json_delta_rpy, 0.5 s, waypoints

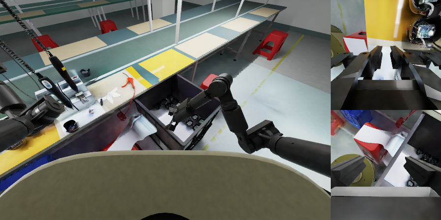R 448 -14 123, 12 49 -86, 97 -23 1, 78. L 455 709 102, -1 -1 -100, 67 74 -1, 18. Base. Camera 117 0 686, 59 0 -81, 0 -100 0

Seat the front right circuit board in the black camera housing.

{"right": {"position": {"x": 0.0, "y": 0.1, "z": 0.2}, "rotation": {"roll": 0.1, "pitch": 0.0, "yaw": 0.0}}, "left": {"position": {"x": 40.6, "y": 97.8, "z": -6.3}, "rotation": {"roll": 1.3, "pitch": -1.1, "yaw": 1.4}}, "base": {"forward": 0.1, "left": 0.1, "turn_left": 0.3}}
